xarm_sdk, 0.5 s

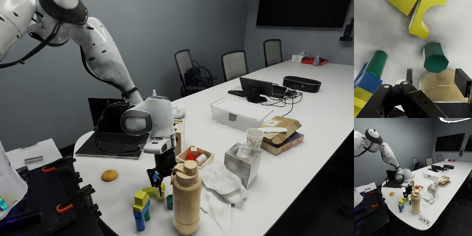R 447 -190 75, -12 -27 -95, 95 -32 -3, 62. Camera 118 -644 648, 57 69 -44, 77 -64 -1
arm.set_servo_cartesian([447.3, -190.2, 74.6, -178.1, 17.2, 72.0])
arm.set_gripper_position(604)

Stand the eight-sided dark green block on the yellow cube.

arm.set_servo_cartesian([452.6, -196.5, 68.2, -179.8, 19.9, 63.9])
arm.set_gripper_position(612)
